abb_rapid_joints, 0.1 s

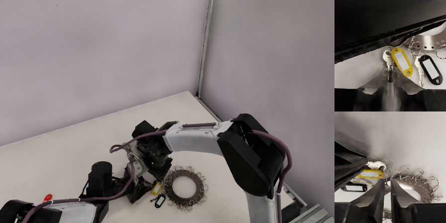R joints 24 110 75 -40 1 -11, 350 -160 38, 26 10 -96, 56 -83 7, 11. L joints -40 131 69 39 42 14, 347 -117 23, 8 -94 -33, -100 -9 2, 6. Camera -33 0 714, 67 -33 -66, -44 -90 0
T_ROB_R: MoveAbsJ [24.2,110.1,75.3,-39.9,0.9,-11.0], vmax, fine, tool0;
T_ROB_R: g_MoveTo 10.7;
T_ROB_L: MoveAbsJ [-39.7,130.5,69.3,39.1,42.2,14.0], vmax, fine, tool0;
T_ROB_L: g_MoveTo 6.2;

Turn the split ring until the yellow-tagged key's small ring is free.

T_ROB_R: MoveAbsJ [22.2,100.8,60.1,-21.2,-4.2,-12.1], vmax, fine, tool0;
T_ROB_L: MoveAbsJ [-39.7,130.5,69.3,39.1,42.1,14.0], vmax, fine, tool0;
T_ROB_L: g_MoveTo 0.0;
